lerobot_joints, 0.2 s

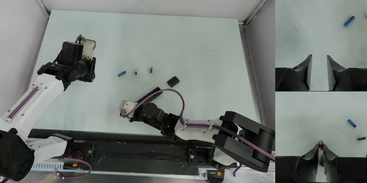R joints 65 96 32 39 3 -21, 197 62 60, 44 79 -42, 88 -30 36, 9. L joints -13 77 55 -33 -1 0, 314 239 127, 57 -11 -81, -20 -98 0, 33. Camera -27 21 821, 36 1 -93, 5 -100 1
{"right_j1.pos": 64.8, "right_j2.pos": 96.0, "right_j3.pos": 32.5, "right_j4.pos": 38.5, "right_j5.pos": 3.5, "right_j6.pos": -21.0, "right_grip.pos": 10, "left_j1.pos": -12.7, "left_j2.pos": 77.1, "left_j3.pos": 55.1, "left_j4.pos": -32.7, "left_j5.pos": -0.5, "left_j6.pos": -0.4, "left_grip.pos": 36}

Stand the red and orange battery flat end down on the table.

{"right_j1.pos": 65.9, "right_j2.pos": 101.7, "right_j3.pos": 25.7, "right_j4.pos": 68.6, "right_j5.pos": 0.1, "right_j6.pos": -4.8, "right_grip.pos": 0, "left_j1.pos": -12.7, "left_j2.pos": 77.1, "left_j3.pos": 55.1, "left_j4.pos": -32.7, "left_j5.pos": -0.5, "left_j6.pos": -0.4, "left_grip.pos": 37}
